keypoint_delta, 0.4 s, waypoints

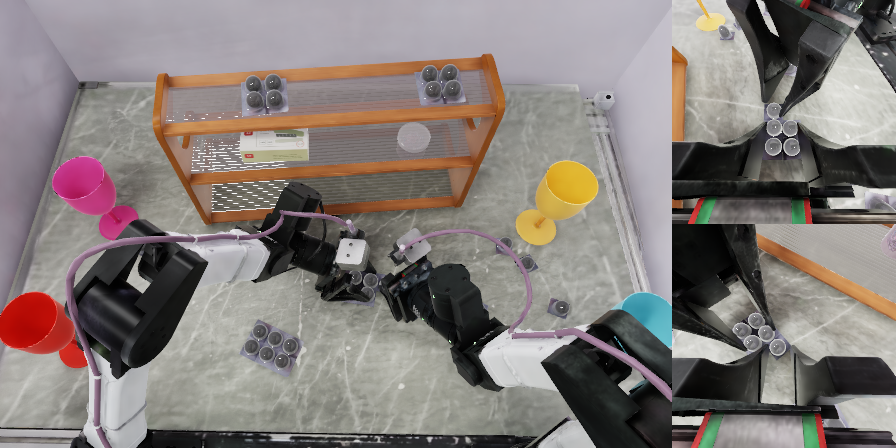R 91 828 297, -54 47 70, 80 0 61, 35. L 50 824 293, 91 35 -22, -23 -2 -97, 50. Camera 852, -1 90 44, 100 1 0

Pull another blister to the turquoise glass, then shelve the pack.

R501500500510502505491502491 L502498498501501504499501494
